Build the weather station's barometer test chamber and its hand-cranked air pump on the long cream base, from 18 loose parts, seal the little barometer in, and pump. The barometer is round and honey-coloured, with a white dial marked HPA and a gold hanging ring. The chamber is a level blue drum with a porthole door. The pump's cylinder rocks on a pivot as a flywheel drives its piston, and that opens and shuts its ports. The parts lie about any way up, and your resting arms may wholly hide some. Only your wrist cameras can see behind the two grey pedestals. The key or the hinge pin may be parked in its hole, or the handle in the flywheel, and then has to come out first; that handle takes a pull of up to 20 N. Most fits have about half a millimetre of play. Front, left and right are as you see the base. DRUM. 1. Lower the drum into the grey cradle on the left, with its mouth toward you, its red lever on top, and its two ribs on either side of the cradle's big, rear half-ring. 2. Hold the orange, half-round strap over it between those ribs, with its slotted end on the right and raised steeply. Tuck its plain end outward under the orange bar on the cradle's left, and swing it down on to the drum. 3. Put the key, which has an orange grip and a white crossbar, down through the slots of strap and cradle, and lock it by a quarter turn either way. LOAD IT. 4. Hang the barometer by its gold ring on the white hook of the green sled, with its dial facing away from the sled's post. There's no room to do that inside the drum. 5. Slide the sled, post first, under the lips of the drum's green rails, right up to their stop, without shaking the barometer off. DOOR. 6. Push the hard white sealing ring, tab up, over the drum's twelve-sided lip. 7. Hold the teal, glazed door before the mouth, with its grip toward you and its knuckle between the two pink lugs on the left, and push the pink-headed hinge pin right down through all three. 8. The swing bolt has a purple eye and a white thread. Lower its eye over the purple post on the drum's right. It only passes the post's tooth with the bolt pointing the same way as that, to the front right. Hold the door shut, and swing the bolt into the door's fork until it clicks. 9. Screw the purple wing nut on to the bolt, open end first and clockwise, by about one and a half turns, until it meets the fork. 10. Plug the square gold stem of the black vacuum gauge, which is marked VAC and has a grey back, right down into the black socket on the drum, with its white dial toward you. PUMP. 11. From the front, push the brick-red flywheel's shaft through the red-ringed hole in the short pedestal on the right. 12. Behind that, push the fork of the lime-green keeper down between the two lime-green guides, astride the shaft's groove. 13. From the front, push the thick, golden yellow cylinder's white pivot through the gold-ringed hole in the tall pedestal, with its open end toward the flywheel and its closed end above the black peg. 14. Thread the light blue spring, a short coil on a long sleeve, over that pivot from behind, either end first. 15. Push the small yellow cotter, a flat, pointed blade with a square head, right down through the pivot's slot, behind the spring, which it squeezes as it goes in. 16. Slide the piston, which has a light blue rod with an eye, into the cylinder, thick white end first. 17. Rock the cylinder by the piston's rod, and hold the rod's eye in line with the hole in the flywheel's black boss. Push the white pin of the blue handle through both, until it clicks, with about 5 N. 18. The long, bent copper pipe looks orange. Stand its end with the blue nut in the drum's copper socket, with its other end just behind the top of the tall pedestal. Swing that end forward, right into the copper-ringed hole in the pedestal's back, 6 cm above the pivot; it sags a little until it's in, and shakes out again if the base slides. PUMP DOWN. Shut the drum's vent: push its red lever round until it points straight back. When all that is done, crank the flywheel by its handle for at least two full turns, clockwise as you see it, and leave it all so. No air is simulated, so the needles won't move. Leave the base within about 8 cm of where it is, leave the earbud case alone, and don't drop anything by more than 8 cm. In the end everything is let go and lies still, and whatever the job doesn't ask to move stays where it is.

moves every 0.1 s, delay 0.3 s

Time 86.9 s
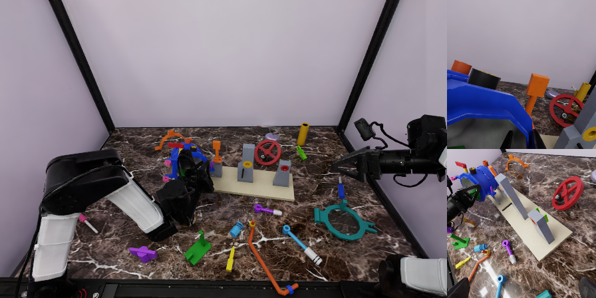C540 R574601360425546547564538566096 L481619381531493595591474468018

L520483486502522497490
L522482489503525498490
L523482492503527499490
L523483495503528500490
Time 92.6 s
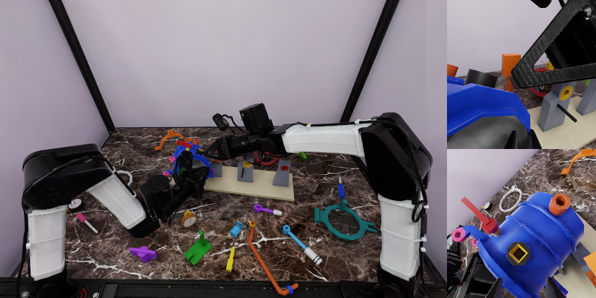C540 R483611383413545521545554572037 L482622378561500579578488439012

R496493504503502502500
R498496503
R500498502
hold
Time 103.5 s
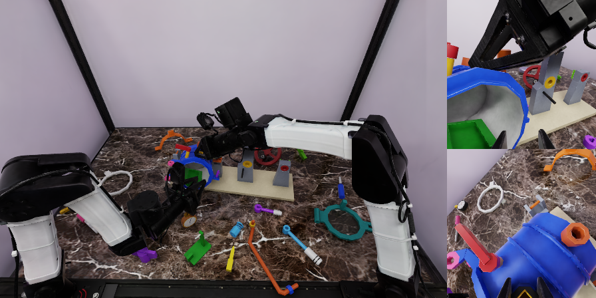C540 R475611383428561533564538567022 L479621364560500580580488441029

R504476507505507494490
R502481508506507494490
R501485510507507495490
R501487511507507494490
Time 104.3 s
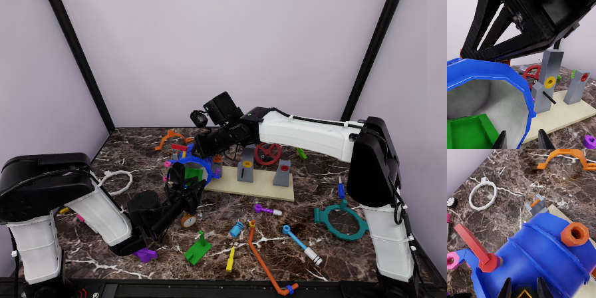C540 R473609382438568539571528565022 L479621364560500580580488441029

R501487513509506494490
R502487513509506494490
R502486513509506494490
R502485513509507494490
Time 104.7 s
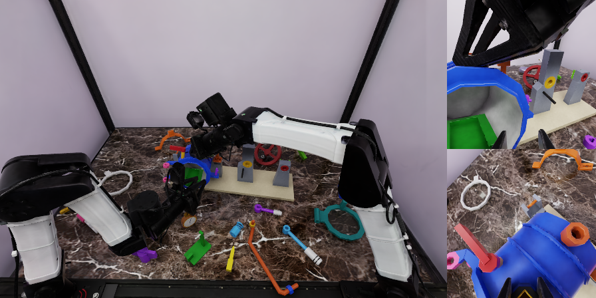C540 R472610383442570541574524563022 L479621364560500580580488441029

R502485513509507494490
R502485513509507494490
R502485512510507494490
R502486513510507494490
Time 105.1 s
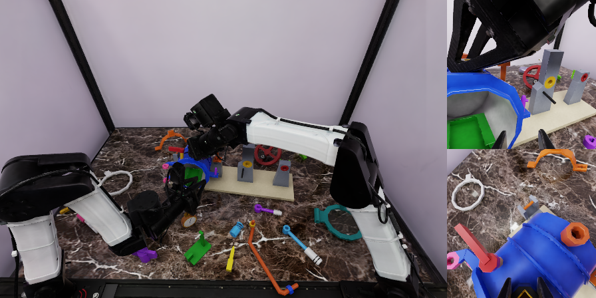C540 R471611384446571545576518562022 L479621364560500580580488441029

R502487514510507494490
R500487515510506494490
R499487515510506495490
R497487514510505496490
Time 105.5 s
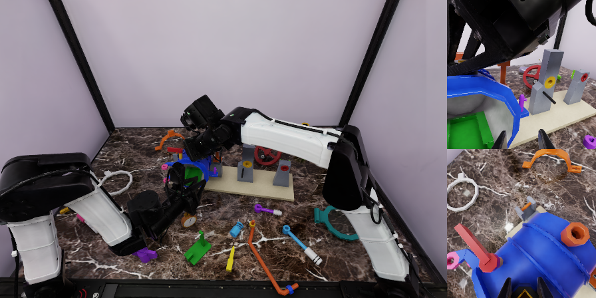C540 R469611384451573548578513561022 L479621364560500580580488441029

R495487515510505497490
R496486513509504498490
R497485511508503499490
R499484510507503501490
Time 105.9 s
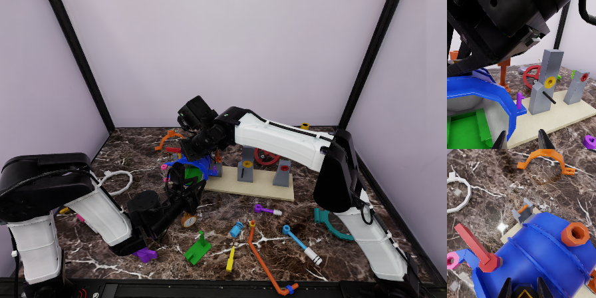C540 R469612385456573552580507559022 L479621364560500580580488441029

R499483510507502501490
R499483510507502502490
R499483510507502502490
R499483510507502502490
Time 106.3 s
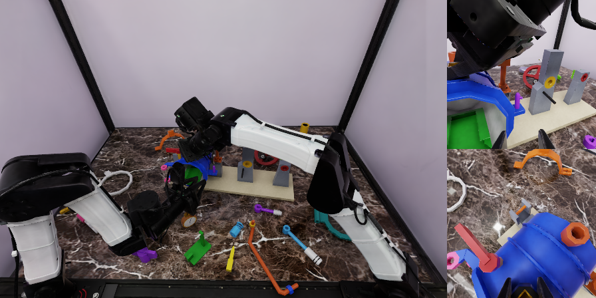C540 R468612385458574553581504559022 L479621364560500580580488441029

R499483509507502502490
R498483508506501502490
R498483507505501503490
R498483507505501503490
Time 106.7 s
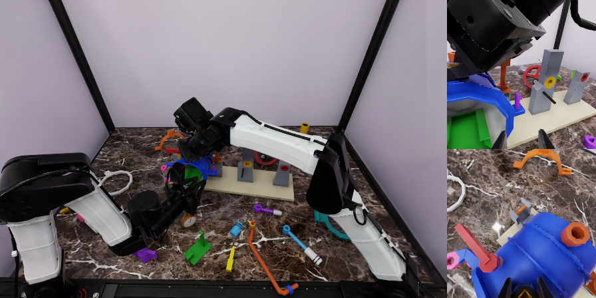C540 R468612385459574554581502558022 L479621364560500580580488441029

R498484507505501504490
R498485507504501504490
R498486507504501504490
R498486507504501504490
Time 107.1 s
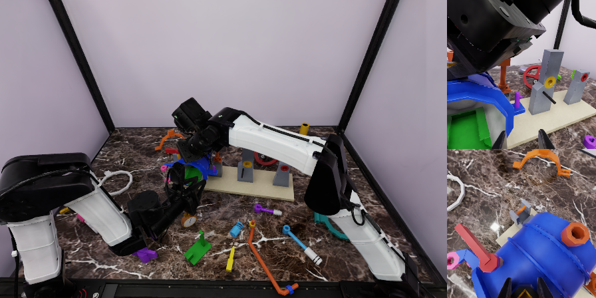C540 R468612385460574554581502559022 L479621364560500580580488441029

R498486507504501504490
R498487506504501503490
R498487506504501503490
R498487506504501503490
R498488506503501503490
R498489506503501503490
R500495503500501503490
R501505498497501502490
R501519485491497497490
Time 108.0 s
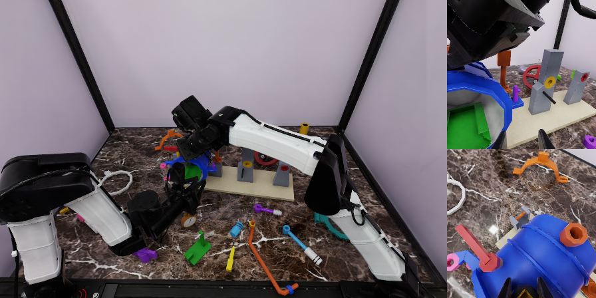C540 R467605389458567561582499558022 L479621364560500580580488441029

R500524476489495495490
R499524476489495495490
R500523477490495495490
R500518480491496496490
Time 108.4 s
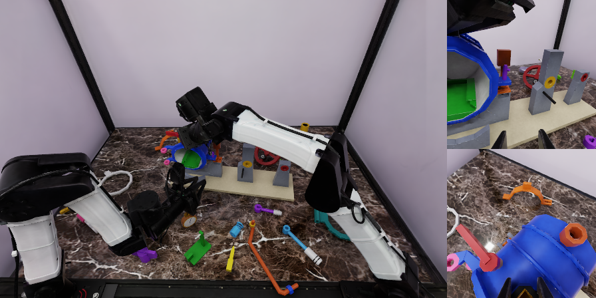C540 R468603394458563565584500554022 L479621364560500580580488441029

R501510486494497497490
R502501494497499499490
R501498499
R500496501
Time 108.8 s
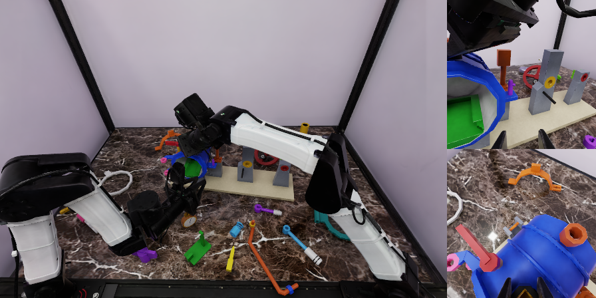C540 R468609388458570558582501557022 L479621364560500580580488441029

R500495503
R500495503
R500495503
R500495503
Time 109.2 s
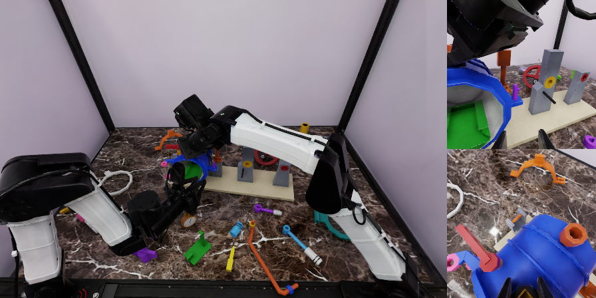C540 R468610387459571556582502558022 L479621364560500580580488441029

R500495503
R500495503
R500495503
R499493505503501502490
R499491507505502502490
R499490507505503502490
R500491508505503502490
R500493507505502502490
R499494505505502502490
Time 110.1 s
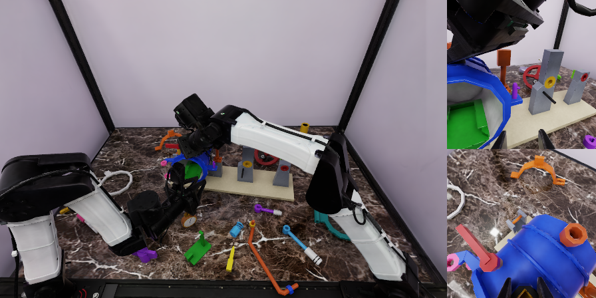C540 R468608388458570558582502557022 L479621364560500580580488441029

R500495507504502502490
R501500509504502501490
R502508510
R504513511
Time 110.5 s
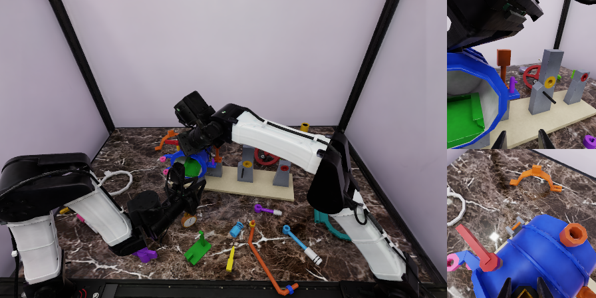C540 R468604389457567560582502557022 L479621364560500580580488441029

R506515511501501497490
R506515510502501497490
R505512510502501498490
R505511509
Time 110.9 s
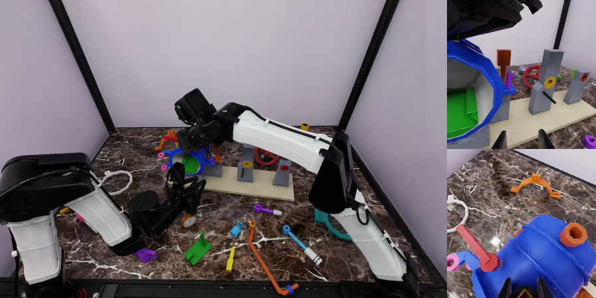C540 R467604389456566561582503556022 L479621364560500580580488441029

R504509508
R503508507
R503508507
R503509507
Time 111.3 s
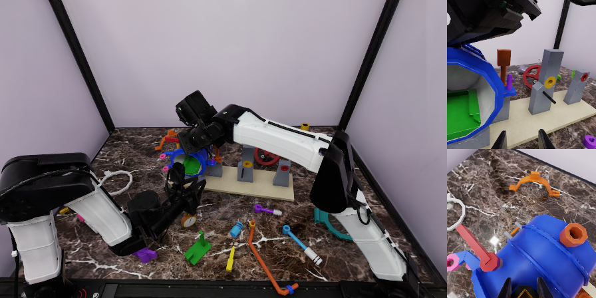C540 R468605390456565562583503556022 L479621364560500580580488441029

R504508506
R503507505
R502504503
hold
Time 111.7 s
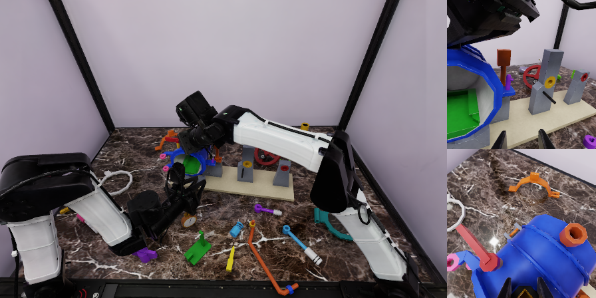C540 R468606391456565562583502556022 L479621364560500580580488441029

hold
hold
hold
R500501498
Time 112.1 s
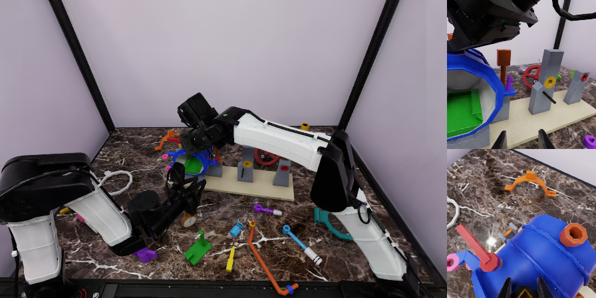C540 R469607392457565563583501556022 L479621364560500580580488441029

hold
hold
hold
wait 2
R500502499499499499490
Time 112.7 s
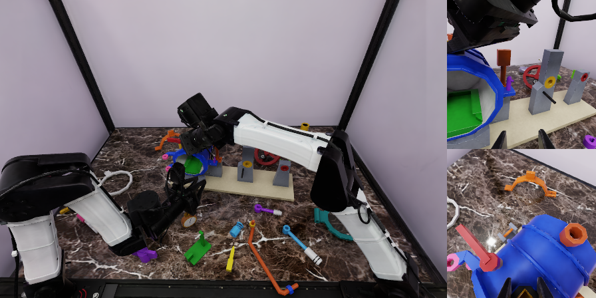C540 R469607392457565563583500556022 L479621364560500580580488441029

R500504499
R501506499
R501509498498499498490
R501508498
R499504499
R499503499
R499503499
R499503499
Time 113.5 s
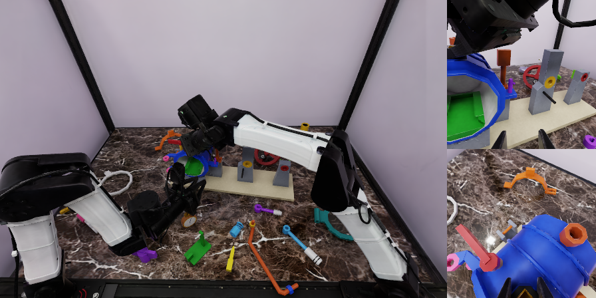C540 R469609392458566562583500556022 L479621364560500580580488441029

R499503499
R499503499
R499503499
R499503499
R499502499
R498501500
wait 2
R499504501
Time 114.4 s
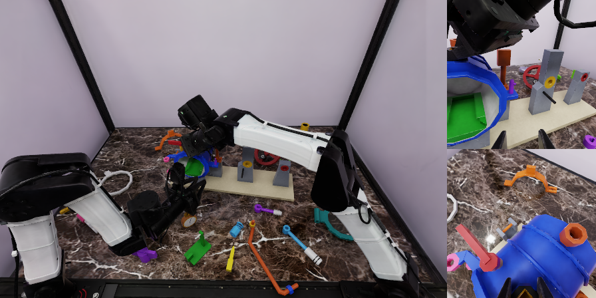C540 R469609391458567561583500556022 L479621364560500580580488441029

R500507501
R500507501
R500507500
R499507501
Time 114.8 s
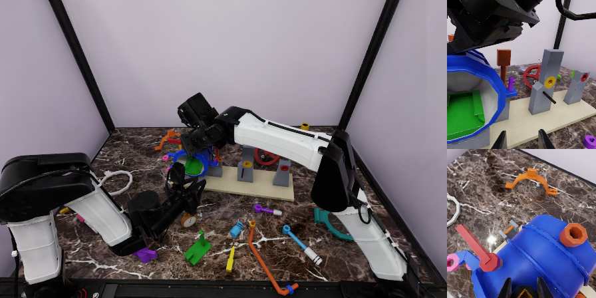C540 R469607391457566562582500557022 L479621364560500580580488441029

R498507502500500500490
R498509502
R498510502
R498512502
R499513502
R499513502
R499511502
R499510502
R499510502
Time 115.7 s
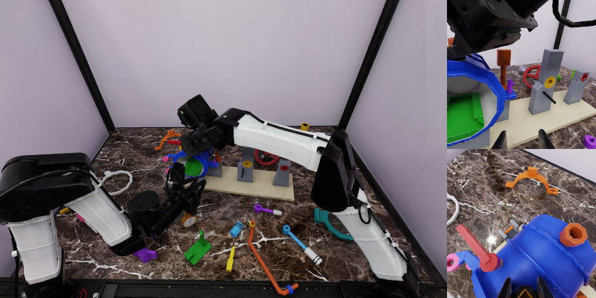C540 R469609391457566561582500557022 L479621364560500580580488441029

R499509501
R499508500
R499506501
R498506500
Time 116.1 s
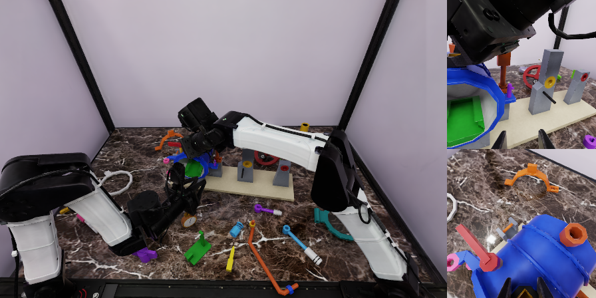C540 R469612392458567561582500557022 L479621364560500580580488441029

R498507500
R498508500
R499510500
R499512499500500500490
